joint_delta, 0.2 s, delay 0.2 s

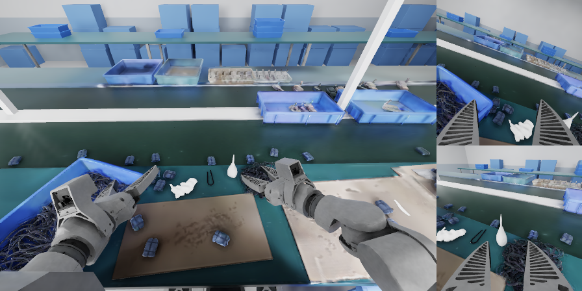R joints -109 -16 0 -152 2 -49 19, 291 -108 105, 78 39 -49, 46 -89 2, 74. L joints 142 -18 -9 -167 -17 31 -10, 213 260 189, 93 1 -37, 14 -94 31, 119. Base. Camera -108 23 596, 75 -1 -67, -1 -100 0

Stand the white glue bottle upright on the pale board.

R547466512521519470549498 B500500500
